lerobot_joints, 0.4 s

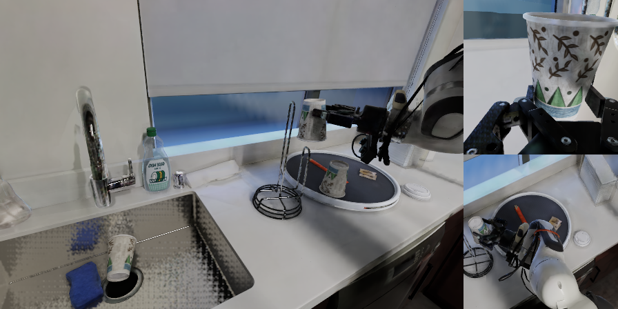R joints 23 -1 -31 -138 126 115 -150, 635 81 327, 77 64 4, -64 77 -3, 64. Camera 131 559 469, 83 -36 -42, -37 -93 5
{"j1.pos": 22.9, "j2.pos": -1.3, "j3.pos": -30.7, "j4.pos": -138.2, "j5.pos": 125.7, "j6.pos": 115.4, "j7.pos": -149.8, "grip.pos": 75}

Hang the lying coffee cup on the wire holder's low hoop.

{"j1.pos": 21.4, "j2.pos": 8.4, "j3.pos": -30.7, "j4.pos": -139.9, "j5.pos": 129.6, "j6.pos": 105.5, "j7.pos": -155.1, "grip.pos": 75}
